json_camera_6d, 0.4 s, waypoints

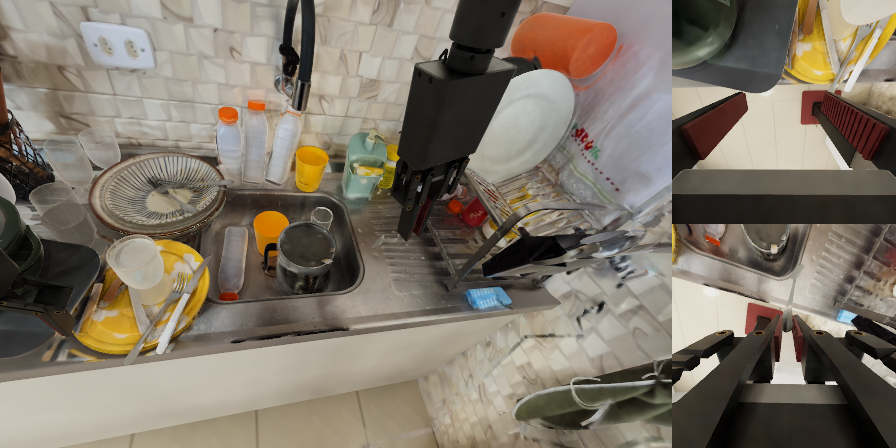R 109 3 432, -5 69 73, 88 -31 36, 12. L -401 141 387, -19 65 73, 96 -1 26, 86. Camera 721, 21 -65 -73
{"right": {"position": [0.109, 0.003, 0.432], "rotation": [-0.473, -0.658, 0.586, 0.879, -0.313, 0.359], "gripper": 0.012}, "left": {"position": [-0.401, 0.141, 0.387], "rotation": [-0.177, -0.760, 0.626, 0.965, -0.008, 0.263], "gripper": 0.086}}

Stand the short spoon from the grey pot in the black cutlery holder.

{"right": {"position": [0.215, 0.001, 0.363], "rotation": [-0.766, -0.432, 0.475, 0.634, -0.632, 0.447], "gripper": 0.000}, "left": {"position": [-0.401, 0.140, 0.387], "rotation": [-0.177, -0.759, 0.626, 0.964, -0.007, 0.264], "gripper": 0.086}}
